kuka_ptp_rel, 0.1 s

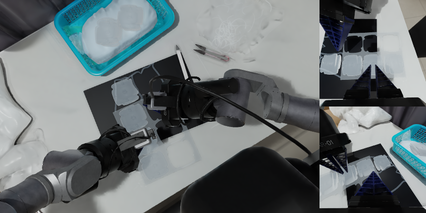R joints -9 -32 36 -113 -37 46 -110, 330 -11 57, 42 65 -64, 84 -54 1, 0. L joints -83 52 -119 -104 -62 -10 -26, 253 57 32, -11 -57 -81, -99 17 1, 14. Camera 213 23 1243, 8 -5 -100, -55 -83 0

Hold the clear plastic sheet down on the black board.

R: PTP_REL {A1 1.69, A2 0.77, A3 0.81, A4 0.23, A5 1.71, A6 -1.30, A7 -0.35}
L: PTP_REL {A1 0.13, A2 0.03, A3 -0.04, A4 0.15, A5 1.09, A6 0.15, A7 1.12}
L: GRIP(15.0)
